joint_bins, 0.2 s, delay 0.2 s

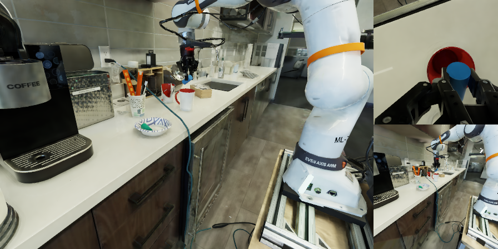R joints -19 25 0 -82 0 99 -2, 612 -204 182, -17 6 -98, 30 95 0, 29. Camera 86 637 351, 48 -77 -41, -84 -55 5

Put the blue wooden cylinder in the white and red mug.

128 130 128 123 128 136 128 0
